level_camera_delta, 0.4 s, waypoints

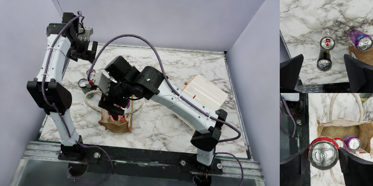R -104 573 259, -67 74 0, 6 5 100, 66. L -274 630 541, 9 91 41, 98 0 -21, 90. Camera 855, 1 88 48, 100 -2 0

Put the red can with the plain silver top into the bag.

R482482507505490507459 L500500500500500500501
